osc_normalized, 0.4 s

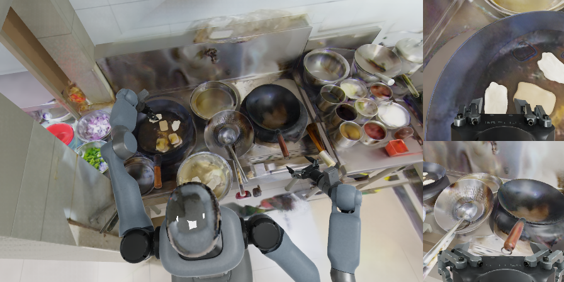R 309 -465 294, 77 28 -58, 36 -93 4, 103. L 752 240 150, 25 -25 -94, -85 -53 -9, 57. Camera -86 -47 1329, 47 -3 -88, -10 -99 -2

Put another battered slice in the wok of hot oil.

[0.000, 0.000, 0.000, 0.000, 0.000, 0.000, -1.00, -0.438, -0.230, 0.452, 0.044, 0.054, 0.022, -0.31]
